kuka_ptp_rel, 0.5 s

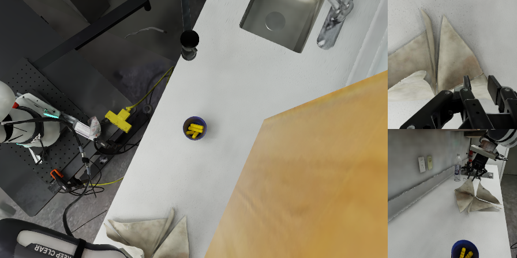R joints 3 9 -6 -116 25 138 59, 645 13 189, 27 26 -93, 94 16 31, 29. Camera 480 344 966, -5 5 -100, 74 68 0

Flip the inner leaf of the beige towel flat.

PTP_REL {A1 -18.14, A2 15.47, A3 -3.65, A4 15.44, A5 27.46, A6 -32.54, A7 -18.00}
GRIP(0.0)
